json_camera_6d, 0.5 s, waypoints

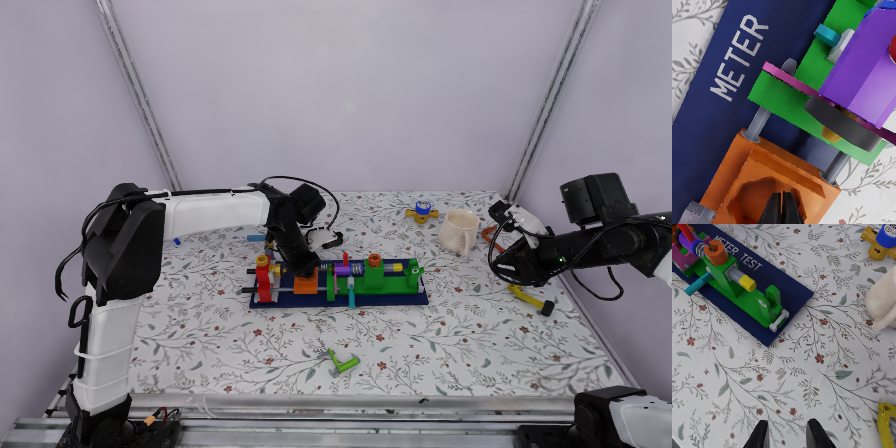R 310 74 607, -42 25 87, 76 -43 49, 21. L -67 118 770, 23 65 72, 50 56 -66, 0. Camera 660, -2 -77 -64
{"right": {"position": [0.310, 0.074, 0.607], "rotation": [-0.494, -0.870, 0.007, 0.759, -0.427, 0.491], "gripper": 0.021}, "left": {"position": [-0.067, 0.118, 0.770], "rotation": [0.834, -0.515, 0.196, 0.499, 0.556, -0.664], "gripper": 0.000}}

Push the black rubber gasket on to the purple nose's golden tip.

{"right": {"position": [0.310, 0.074, 0.607], "rotation": [-0.494, -0.870, 0.007, 0.759, -0.427, 0.492], "gripper": 0.021}, "left": {"position": [-0.056, 0.118, 0.775], "rotation": [0.828, -0.528, 0.192, 0.507, 0.556, -0.659], "gripper": 0.000}}
